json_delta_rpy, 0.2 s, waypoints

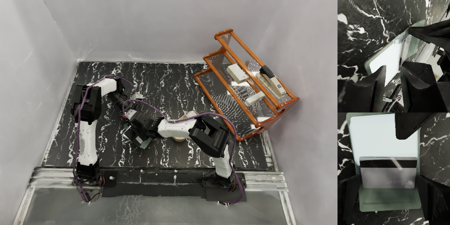R 221 101 22, 35 48 -80, 81 -59 0, 91. L 284 149 31, -41 -67 -62, -30 -54 79, 22. Camera -179 -40 931, 51 0 -86, 1 -100 1

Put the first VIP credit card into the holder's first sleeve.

{"right": {"position": {"x": 0.1, "y": 0.0, "z": 0.0}, "rotation": {"roll": 0.0, "pitch": 0.0, "yaw": 0.1}, "grip": 1.00}, "left": {"position": {"x": -0.1, "y": 0.8, "z": -2.3}, "rotation": {"roll": 0.9, "pitch": -1.2, "yaw": -0.4}}}
